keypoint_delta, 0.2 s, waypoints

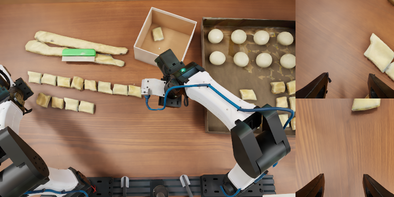R 54 843 261, -22 97 4, 9 -2 100, 45. L -469 838 290, -37 78 50, 80 0 60, 45. Camera 919, -1 96 29, 100 1 0

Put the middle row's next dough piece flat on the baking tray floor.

R422501497493499502499497510 L501501499502499504495498498
